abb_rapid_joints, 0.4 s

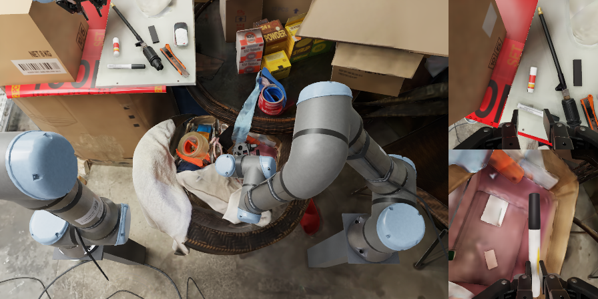R joints -11 -134 -119 -41 71 80, 291 -136 -147, 24 -45 -86, -1 -89 46, 13. L joints -88 -93 -76 -93 93 -18, 550 379 448, 16 6 -99, 34 -94 0, 35. Camera -170 -14 1137, 40 2 -92, 1 -100 -1
T_ROB_R: MoveAbsJ [-11.2,-133.6,-119.4,-41.4,71.5,80.0], vmax, fine, tool0;
T_ROB_R: g_MoveTo 13.4;
T_ROB_L: MoveAbsJ [-88.0,-92.8,-75.6,-92.6,92.9,-17.8], vmax, fine, tool0;
T_ROB_L: g_MoveTo 35.2;

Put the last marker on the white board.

T_ROB_R: MoveAbsJ [-8.9,-130.6,-121.5,-42.0,68.2,78.4], vmax, fine, tool0;
T_ROB_R: g_MoveTo 0.0;
T_ROB_L: g_MoveTo 34.8;
